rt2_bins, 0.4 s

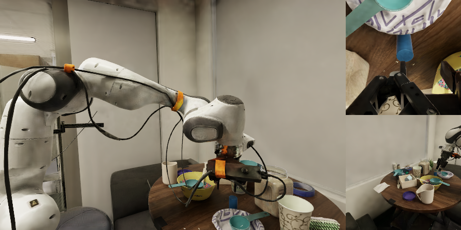R 604 -109 102, 24 29 -92, -73 69 3, 54. Camera 181 -563 406, 43 90 -6, 90 -43 -2

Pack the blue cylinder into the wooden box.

0 128 128 128 128 128 128 100
